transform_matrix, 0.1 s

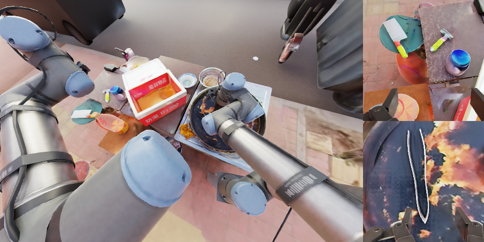R 421 -114 147, 5 2 -100, 75 -66 2, 56. L 371 619 419, 22 57 -79, 93 -37 0, 88. Camera 82 2 767, 38 15 -91, 17 -98 -9
right matrix: 0.660 0.750 0.051 0.421 0.750 -0.661 0.025 -0.114 0.052 0.021 -0.998 0.147; gripper: 0.056
left matrix: 0.291 0.931 0.222 0.371 0.733 -0.366 0.574 0.619 0.615 -0.004 -0.788 0.419; gripper: 0.088

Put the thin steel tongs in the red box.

right matrix: 0.590 0.807 0.005 0.427 0.807 -0.590 -0.001 -0.088 0.002 0.005 -1.000 0.108
left matrix: 0.250 0.948 0.199 0.372 0.746 -0.320 0.584 0.635 0.617 0.002 -0.787 0.419
